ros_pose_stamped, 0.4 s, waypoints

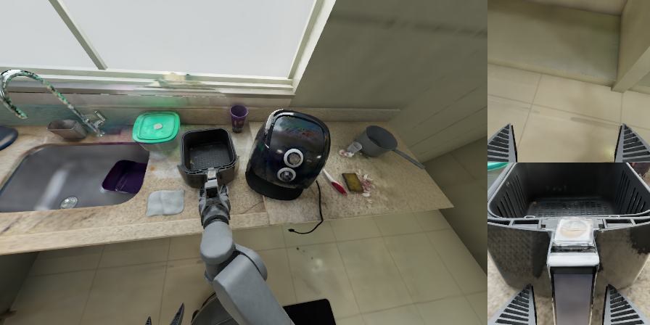R 818 -64 27, 71 -5 -70, -7 -100 -1, 83. L 427 225 -235, 48 -1 -88, 1 -100 2, 119. Base. Camera 595 -68 625, 45 -23 -86, -29 -95 10
right_pose: {position: {x: 0.8183, y: -0.0639, z: 0.0268}, orientation: {x: 0.921, y: -0.035, z: 0.387, w: 0.011}}
right_gripper: {position: 0.0831}
left_pose: {position: {x: 0.4269, y: 0.2250, z: -0.2345}, orientation: {x: 0.969, y: 0.006, z: 0.247, w: 0.008}}
left_gripper: {position: 0.1190}
base: {forward: 0.0000, left: 0.0000, turn_left: 0.000}

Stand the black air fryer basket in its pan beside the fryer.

right_pose: {position: {x: 0.7816, y: -0.0605, z: 0.0684}, orientation: {x: 0.914, y: -0.047, z: 0.403, w: 0.009}}
right_gripper: {position: 0.0837}
